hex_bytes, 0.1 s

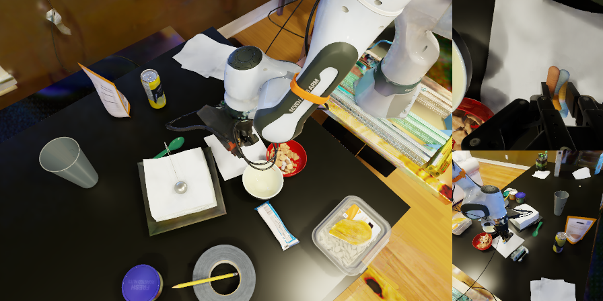R 45 777 432, 2 100 0, -59 2 81, 22. Camera 825, 0 89 45, 100 0 0

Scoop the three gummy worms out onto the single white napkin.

7FD800832801802810FFF
